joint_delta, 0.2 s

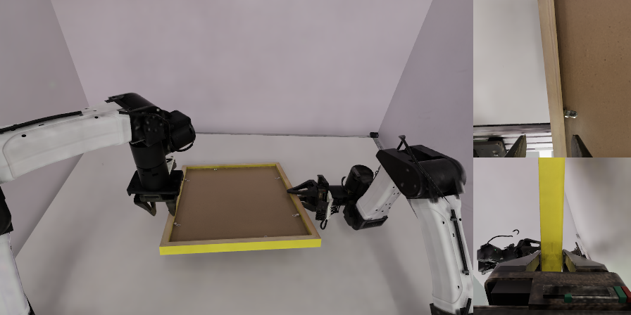R joints 12 138 56 85 -80 -67, 371 -151 87, -3 100 0, -34 -1 -94, 21. L joints -43 105 96 -82 3 -42, 240 164 177, -5 -3 -100, -2 -100 3, 40. Camera -168 3 688, 76 0 -65, 1 -100 1

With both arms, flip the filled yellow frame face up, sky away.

R502499498497517497479 L575405401572589650501
